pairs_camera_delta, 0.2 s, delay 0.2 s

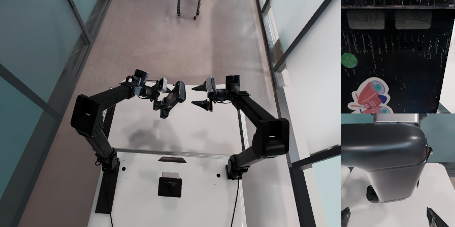R 111 -85 850, -98 1 19, 9 -87 49, 73. L -1 -73 898, 91 24 32, -6 87 -50, 79. Camera 920, 1 -47 -88

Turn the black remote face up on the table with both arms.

R: position x=+39 y=+13 z=+18 rotation rx=-2.3 ry=+4.9 rz=-4.1 grip=-47 | L: position x=-21 y=+27 z=+41 rotation rx=-1.5 ry=-25.0 rz=+17.0 grip=-41
